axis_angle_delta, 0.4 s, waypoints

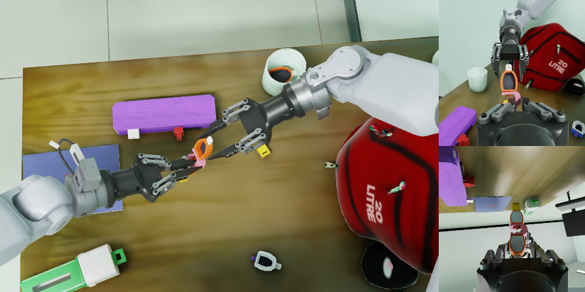R 426 38 190, -33 90 -28, -95 -30 12, 45. L 398 62 163, 24 -90 -36, -94 -30 13, 11. Camera 121 43 1229, 28 -2 -96, -9 -100 0

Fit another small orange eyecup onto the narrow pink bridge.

right position: 1.3 -2.2 2.0; rotation: -0.39 0.72 -0.57 17.9; gripper: 4.6
left position: 0.0 0.0 0.0; gripper: 0.0
